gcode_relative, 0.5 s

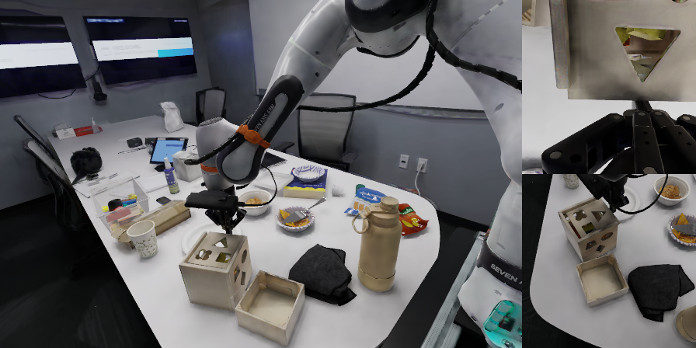R 597 208 126, 0 1 -100, 85 53 1, 0. Camera 32 516 603, 71 -57 -42, -66 -75 -10

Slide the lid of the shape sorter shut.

G91 G1 X-0.4 Y0.7 Z0.1 A0.0 B0.0 C0.0 S0.0
